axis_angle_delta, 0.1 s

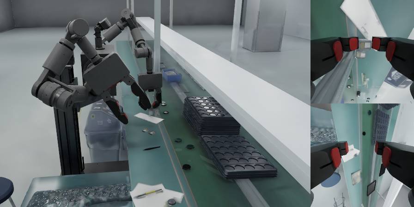R 179 -494 371, 55 3 -83, 83 0 55, 106. L 349 350 62, 3 11 -99, -100 1 -3, 16. Camera 94 -1768 879, 13 93 -34, 99 -13 0

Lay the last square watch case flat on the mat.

right position: 0.0 0.0 0.0
left position: 0.2 -1.0 1.5; rotation: -0.69 -0.66 0.29 0.6; gripper: 0.7
